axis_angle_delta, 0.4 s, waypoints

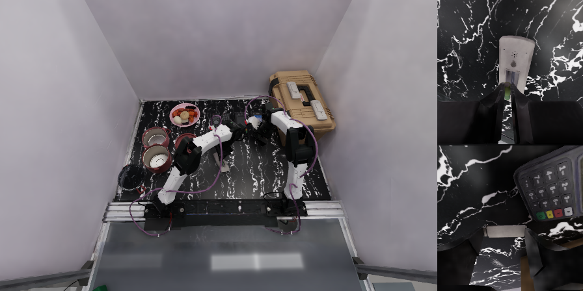R 395 -240 32, 10 17 -98, 88 -48 0, 61. L 269 20 54, 10 31 -95, 45 -86 -24, 9. Camera -179 32 952, 50 0 -86, -1 -100 0

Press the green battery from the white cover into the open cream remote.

right rotation: 0.18 -0.98 0.08 0.1; gripper: 5.6
left position: 0.5 0.4 0.0; rotation: 0.70 -0.69 -0.18 2.8; gripper: 0.0
